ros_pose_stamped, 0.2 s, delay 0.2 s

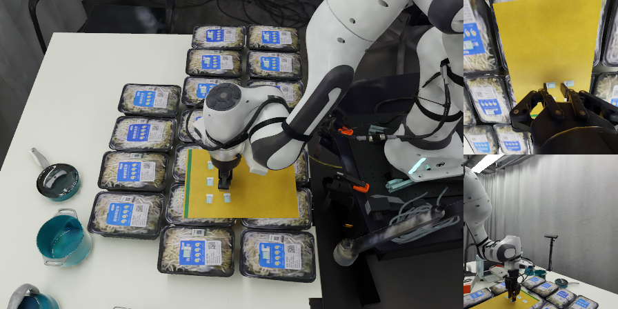R 519 137 94, -1 -2 -100, 5 100 -2, 40. Camera 485 667 1036, 2 -54 -84, -100 -4 0
pose: {position: {x: 0.5188, y: 0.1367, z: 0.0938}, orientation: {x: -0.024, y: -1.000, z: 0.010, w: 0.005}}
gripper: {position: 0.0402}

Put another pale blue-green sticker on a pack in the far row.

pose: {position: {x: 0.5114, y: 0.1270, z: 0.0869}, orientation: {x: -0.017, y: -1.000, z: 0.004, w: 0.001}}
gripper: {position: 0.0405}
